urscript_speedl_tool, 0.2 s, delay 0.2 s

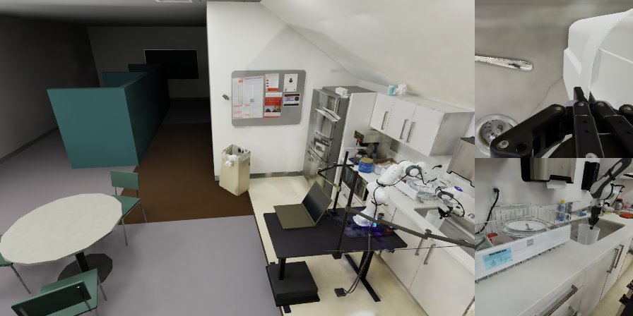R 1911 1503 1859, -3 99 10, -9 -11 99, 4. Camera 1689, 0 43 90, 100 0 0

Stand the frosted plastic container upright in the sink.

speedl(in_tool([0.003, 0.000, -0.001, -0.01, 0.01, 0.00]), a=5)
rq_move(254)
